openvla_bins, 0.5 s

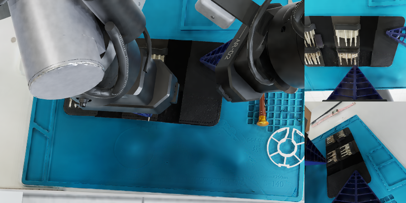R 65 -50 919, -59 1 81, 49 -79 37, 0. L -6 10 917, 30 24 92, 95 5 -32, 2. Camera 869, -30 -25 -92

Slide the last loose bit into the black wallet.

128 128 128 128 128 128 0 130 122 131 128 128 128 0
